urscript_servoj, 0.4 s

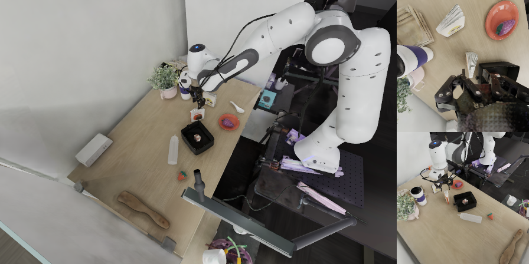R joints -7 33 11 -101 -6 133 -53, 663 30 146, 0 1 -100, -84 54 1, 57. Camera 360 616 887, 24 -48 -85, -89 -45 0
servoj([-0.1227, 0.5799, 0.1833, -1.7588, -0.1047, 2.3261, -0.9286])
rq_move(89)

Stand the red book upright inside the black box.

servoj([-0.1054, 0.6387, 0.1663, -1.7496, -0.1187, 2.3794, -0.8733])
rq_move(87)
